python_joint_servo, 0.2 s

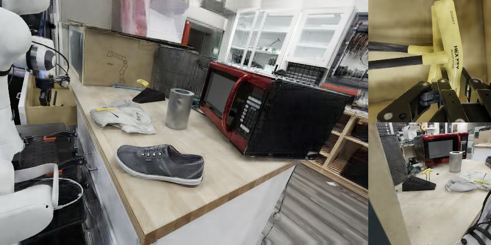R joints 58 25 10 -145 -10 172 -90, 143 437 -99, -2 7 -100, -24 -97 -6, 22. Camera 127 -662 311, 61 70 -37, 78 -59 19
arm.servo_j([1.014, 0.435, 0.180, -2.530, -0.172, 3.003, -1.572])
arm.gripper.move(0.022)

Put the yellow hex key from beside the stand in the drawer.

arm.servo_j([1.077, 0.505, 0.130, -2.498, -0.188, 3.071, -1.534])
arm.gripper.move(0.004)
